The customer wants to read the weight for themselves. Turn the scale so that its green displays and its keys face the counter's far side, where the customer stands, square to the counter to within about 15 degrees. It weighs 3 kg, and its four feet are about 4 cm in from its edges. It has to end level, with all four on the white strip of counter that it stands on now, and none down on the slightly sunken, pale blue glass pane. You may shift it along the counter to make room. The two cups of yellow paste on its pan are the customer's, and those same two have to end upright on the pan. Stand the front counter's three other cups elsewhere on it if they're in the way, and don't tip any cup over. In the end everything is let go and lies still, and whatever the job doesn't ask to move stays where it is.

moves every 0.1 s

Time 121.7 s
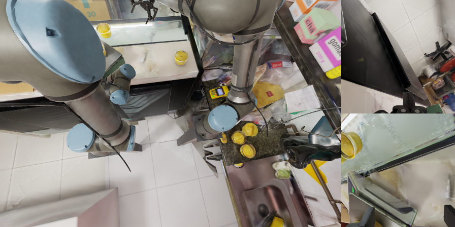C572 R460638440448583479584546471087 L398683337425565487479459411000

L498498501
L495499501501502500500
L493499500
L490499499500504500500
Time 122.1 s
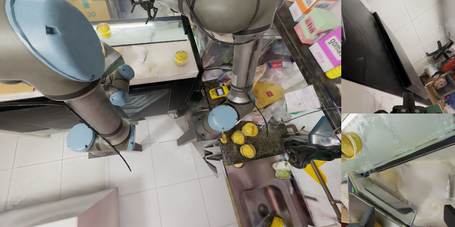C572 R460638440448583479584546471087 L396683336425566489477459411000

L488499499500504500500
L485499499500505500500
L484499499500505500500
L488499500500504500500
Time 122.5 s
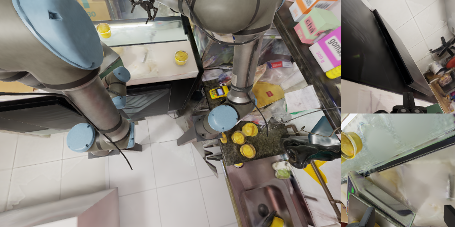C572 R460638440448583479584546471087 L392683336425566492473459413000

L488499500500504500500
L487499500501504500500
L486499499500504500500
L486500500500504500500
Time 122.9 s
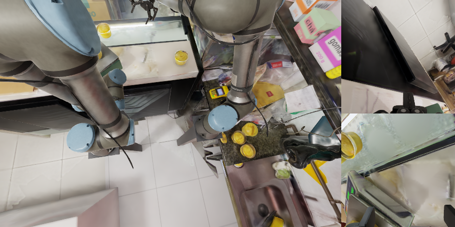C572 R460638440448583479584546471087 L387683335425566496468459415000

L485500500500505499500
L486500500501505499500
L486499501501505500500
L486499501500504500500
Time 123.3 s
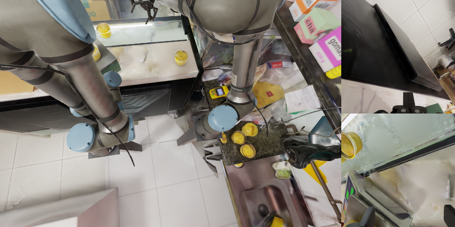C572 R460638440448583479584546471087 L383683335425566500463459416000

L486500501500504500500
L486499501500504499500
L486500501500505500500
L486499502500505500500
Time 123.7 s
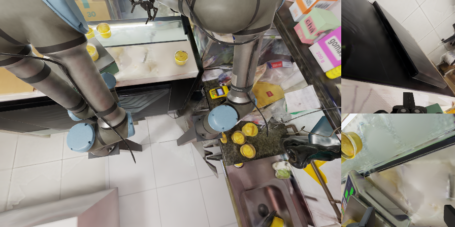C572 R460638440448583479584546471087 L377682335425567503459458419000

L488500502500504500500
L488499502501504500500
L488499502501504500500
L491500502501504500500
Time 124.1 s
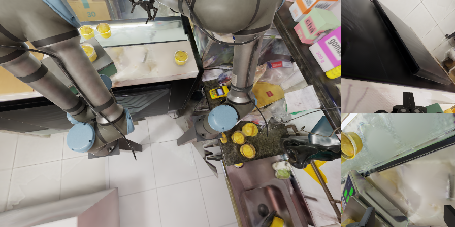C572 R460638440448583479584546471087 L372683335426567508455458421000

L492499502
L492499502500503500500
L492499502
L493499502500503500500
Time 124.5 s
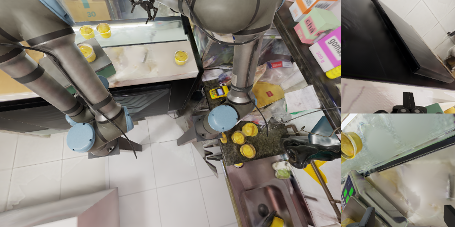C572 R460638440448583479584546471087 L370683335426567509452458423000

L494499502
L494499503501503500500
L495500503
L496500503
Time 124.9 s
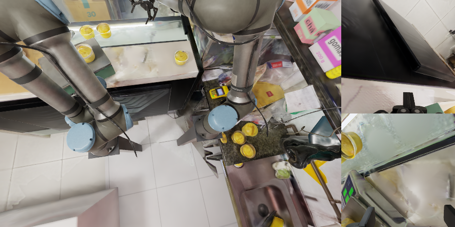C572 R460638440448583479584546471087 L367683335426567511451458424000

L496499502501502500500
L496498502
L496499502
L497499502500501500500
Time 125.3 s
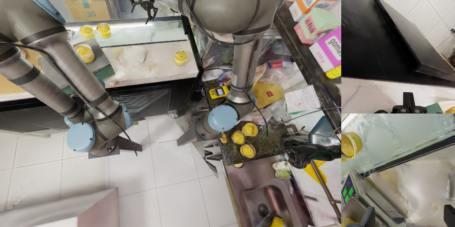C572 R460638440448583479584546471087 L366683335427567512449458425000

L497499502
L497499502
L497499502501502500500
L497498503
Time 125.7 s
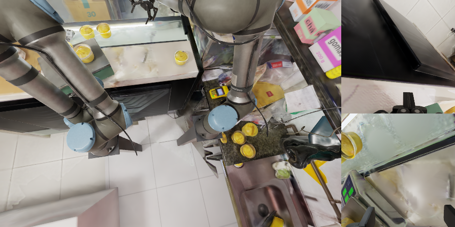C572 R460638440448583479584546471087 L365683335427567513448458425000

L498499502
L498498502
L498499502
L497498502500501500500
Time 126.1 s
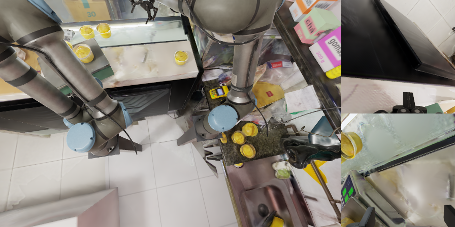C572 R460638440448583479584546471087 L364683336427567513448458426000

L497499502
L497499503500502500500
L498499502
L499499502
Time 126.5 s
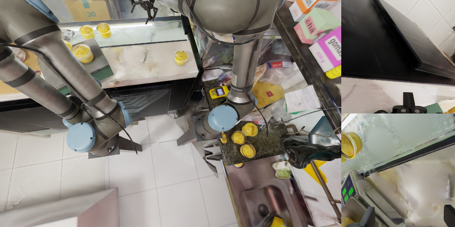C572 R460638440448583479584546471087 L363683336428568514447458427000

L500499502
L500499502
L500499502
L500499502
L500499502
L500499502
L500499502
L499499502
L498499502
L495499503501502500500
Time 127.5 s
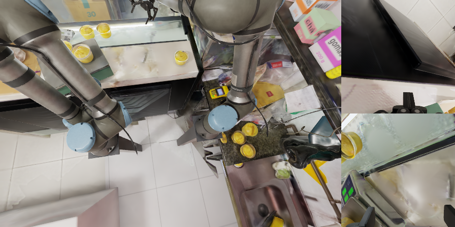C572 R460638440448583479584546471087 L363683336428568514447458427000

L492498503501503500500
L489498504501505500500
L487499504501505500500
L485499505501506501500
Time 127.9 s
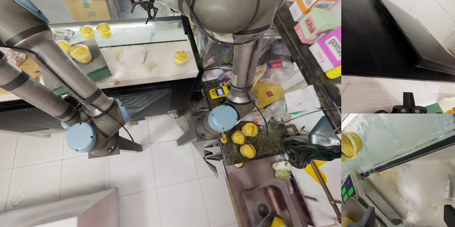C572 R460638440448583479584546471087 L358683336429568518443458429000

L484499506501505501500
L486498505501505501500
L487499506501505500500
L486498506501506500500
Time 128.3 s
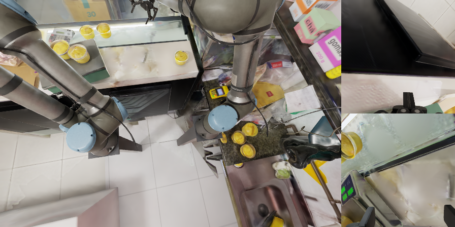C572 R460638440448583479584546471087 L353683338430568522439458433000

L487499506500505500500
L487498507500505500500
L486498507500505501500
L486498507501505501500
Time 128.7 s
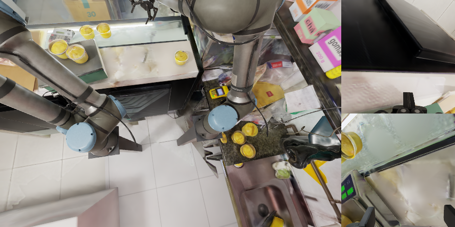C572 R460638440448583479584546471087 L348683339431568525435458437000

L487498506501505501500
L487498507501505500500
L487498507501505500500
L487498507501504500500
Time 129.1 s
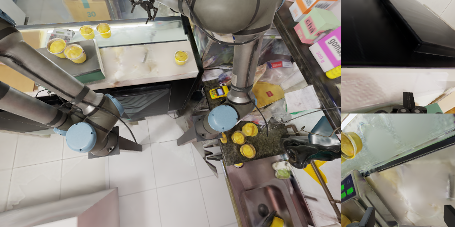C572 R460638440448583479584545471087 L344683341433568529432458440000

L489498506500504501500
L489498506500504501500
L491498505500504501500
L492498505501503500500
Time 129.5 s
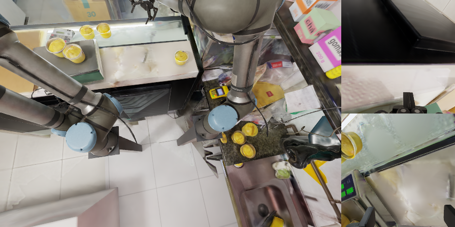C572 R460638440448583479584545471087 L340683343434568532429458443000

L492498505501503500500
L492498505
L493498505500503501500
L494498504
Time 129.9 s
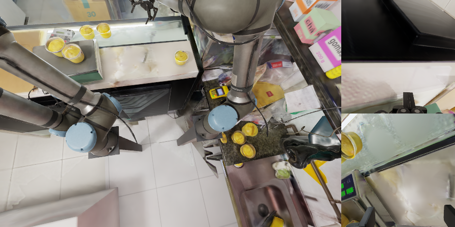C572 R460638440448583479584545471087 L338683344435568534428459444000

L494498504500503501500
L496498503
L496498504
L497498503501501500500
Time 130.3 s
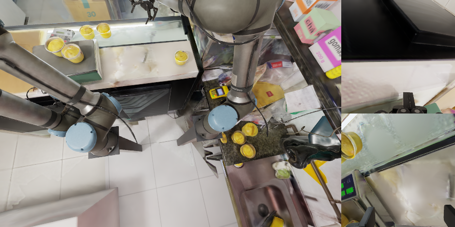C572 R460638440448583479584545471087 L336683345435568535427458446000

L496498504
L497498503501502500500
L496498504
L497498503
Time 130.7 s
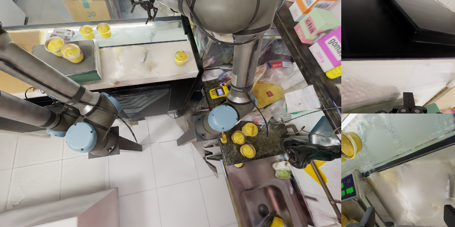C572 R460638440448583479584545471087 L335683345436568536426459447000

L497498503500502501500
L498499503
L497499503
L497499503
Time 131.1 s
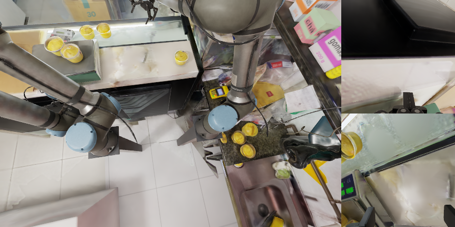C572 R460638440448583479584545471087 L334683346436568536426458448000

L499499503
L498499503501502500500
L498498503
L498498503
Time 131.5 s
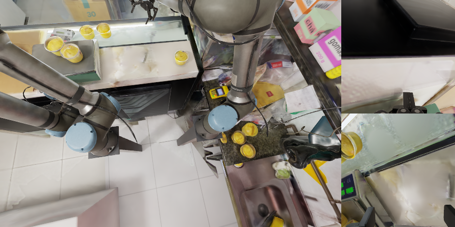C572 R460638440448583479584545471087 L333683346437568538425459449000

L498498503
L498498503
L498498503
L499498502
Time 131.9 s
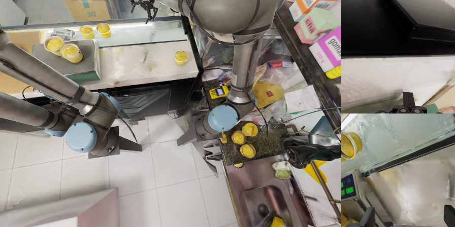C572 R460638440448583479584546471087 L333683346437568537425459449000

L499498502
L500498502
L500498502
L500498502
L500498502
L500498502
L501499500
L501500498
L503499493500501500500
L504499488
L505500485
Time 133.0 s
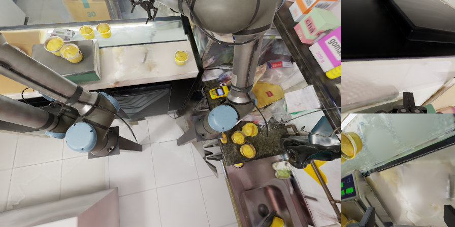C572 R460638440448583479584546471087 L333682344437568538425458449000

L504482485497502497500
L505466485494503494500
L503449488492504492500
L503466493494503494500
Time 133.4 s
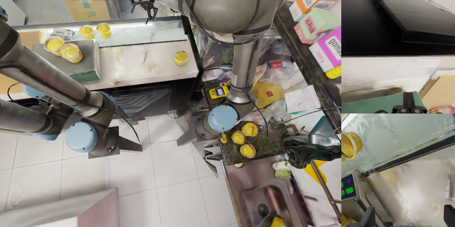C572 R460638440448583479584546471087 L335671339443574535420461455000

L502463494494503494500
L502458495492504492500
L500440496490504490500
L497446512488504488500
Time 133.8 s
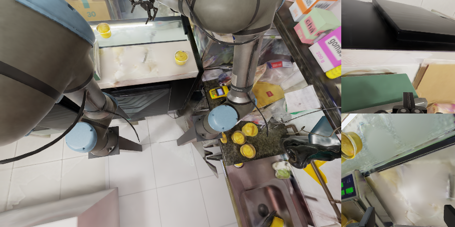C572 R460638440448583479584546471087 L335654338453583529414465462000

L495452526487504487500
L494472529490503490500
L496488521493501494500
L497501515496500497500
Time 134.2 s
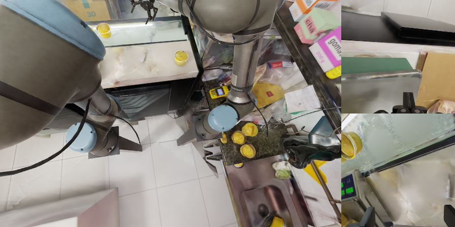C572 R460638440448583479584546471087 L333644346463591520410471468000

L496499516496500497500
L496499515497500497500
L497499515497500497500
L497500515497500497500
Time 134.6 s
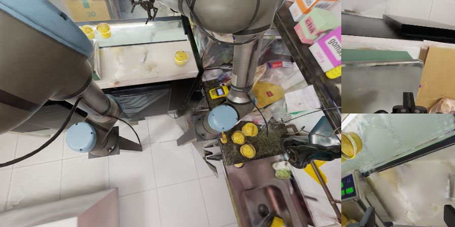C572 R460638440448583479584546471087 L331643351466592517409472469000

L497500516496500497500
L496500516496500497500
L496501516496500497500
L496501515497500497500
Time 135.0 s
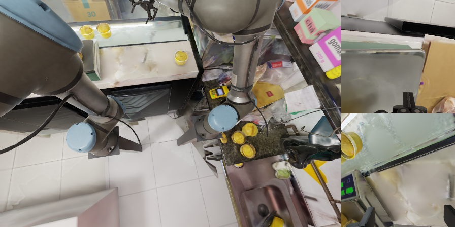C572 R460638440448583479584546471087 L330642358469594512408474470000

L497501515497500497500
L497501515497500497500
L497502516497500497500
L496502516497500497500
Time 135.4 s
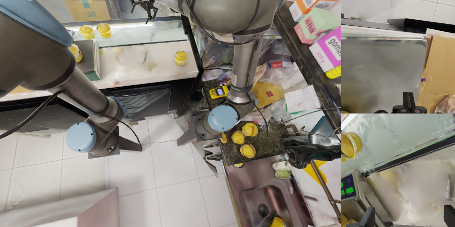C572 R460638440448583479584546471087 L328642363472596509407476471000

L496501515497501497500
L497501510497501498500
L498502510497500498500
L499502512497500498500
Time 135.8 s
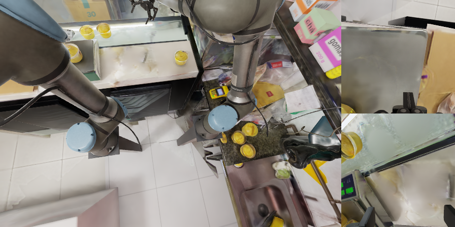C572 R460638440448583479584546471087 L327642368474596506407477472000

L498502516497500497500
L497502516497500497500
L497502516497500497500
L497502516497500498500
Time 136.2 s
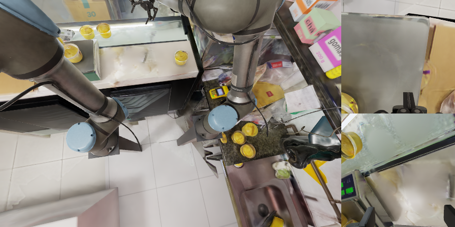C572 R460638440448583479584546471087 L326642373477597503406479473000

L498502516496500498500
L497502516496500497500
L498502510497500498500
L499502510498500498500
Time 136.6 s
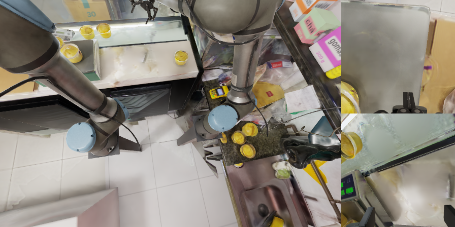C572 R460638440448583479584546471087 L325641378480598499406480474000

L501503512498500498500
L501503516497500497500
L501504516497500497500
L500503516497500497500
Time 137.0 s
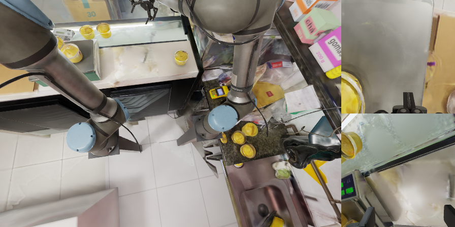C572 R460638440448583479584546471087 L325642383482598497405482474000

L500503516497500497500
L500503516496500498500
L500503516496500498500
L501504516497500498500
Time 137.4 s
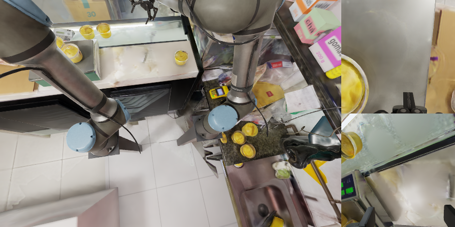C572 R460638440448583479584546471087 L325642390485598492405483475000

L503504515497500497500
L504505516497500497500
L504504516497501497500
L503504516497500498500
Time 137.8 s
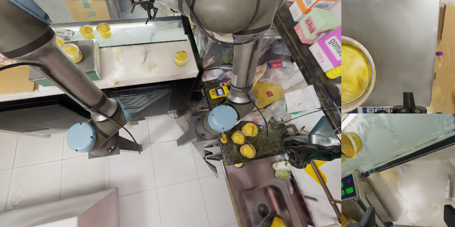C572 R460638440448583479584546471087 L326642396488599489404485476000

L503504515497500498500
L503505516497500498500
L503505515497500497500
L504505515497500497500
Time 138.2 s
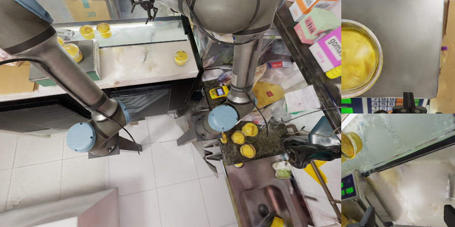C572 R460638440448583479584546471087 L327643401490598486404487476000

L505504515497500498500
L506505515498501498500
L505505515497500498500
L505506515497500497500
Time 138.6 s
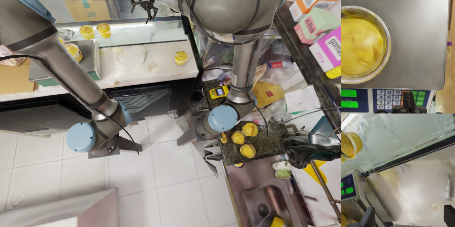C572 R460638440448583479584546471087 L328644407492598483404488476000

L506505516497500498500
L505505515497500498500
L505505514498500498500
L504505514497500498500
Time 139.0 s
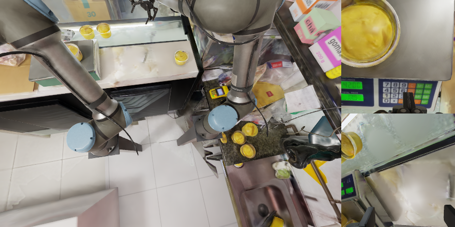C572 R460638440448583479584546471087 L330645412494598480403489477000

L506505515498500498500
L506505516497500498500
L505506515497500497500
L505506515497500497500
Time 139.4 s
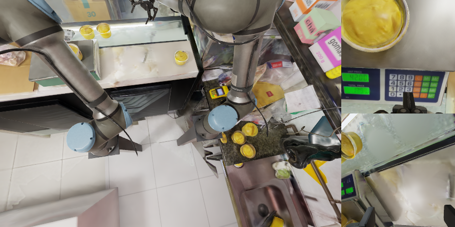C572 R460638440448583479584546471087 L331645418496597477403491477000

L505506515497500497500
L506505515497500498500
L505505515497500498500
L505507514498500498500
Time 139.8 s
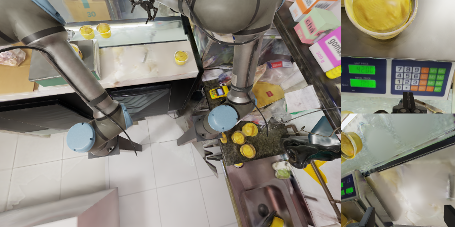C572 R460638440448583479584546471087 L333646423499597474403492477000

L505509513497500498500
L506511513497500497500
L506510514497500497500
L506511514497500497500
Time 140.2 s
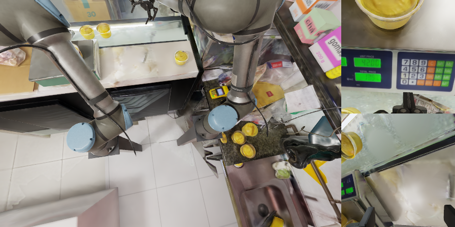C572 R460638440448583479584546471087 L335649428501596471403494477000

L506510514497500498500
L506511514497500498500
L504508508
L504511506498500498500
